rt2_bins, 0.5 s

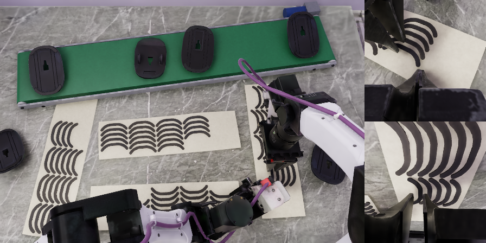R 255 -233 27, 1 4 -100, 10 -99 -4, 15. L 193 -211 20, 53 -78 -33, -84 -54 -7, 0. Camera 2 -5 863, 39 -1 -92, 3 -100 2

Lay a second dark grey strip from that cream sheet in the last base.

0 128 128 126 128 128 128 215 128 129 127 128 128 128 255
